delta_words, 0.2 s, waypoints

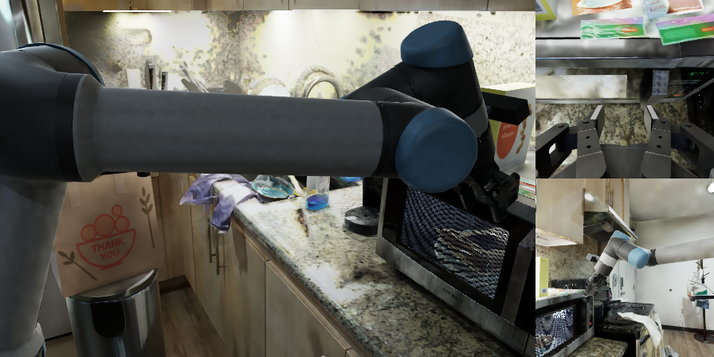R 335 283 625, 47 85 24, 46 0 -89, 45. Camera 580, 0 36 93, 100 0 0

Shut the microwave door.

done
